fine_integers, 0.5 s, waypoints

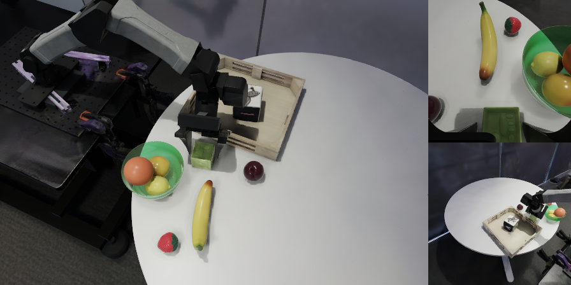R 512 -21 37, 17 -66 -73, -97 -23 -2, 74. Camera 708 -401 770, -21 48 -85, 92 40 0
51167,-2085,3682,20138,-16035,8093,7400

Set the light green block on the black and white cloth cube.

51071,-2108,3448,20148,-16071,7956,7400
